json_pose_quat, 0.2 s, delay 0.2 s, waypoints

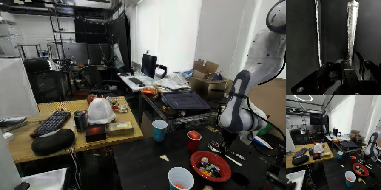R 402 -172 18, 0 0 -100, 1 100 0, 17. Camera 237 577 592, 71 -61 -35, -65 -76 1
{"arm": {"position": [0.402, -0.172, 0.018], "rotation": [0.001, -0.005, -1.000, -0.002], "gripper": 0.017}}

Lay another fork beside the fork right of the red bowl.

{"arm": {"position": [0.402, -0.173, 0.048], "rotation": [0.001, -0.007, -1.000, 0.001], "gripper": 0.022}}
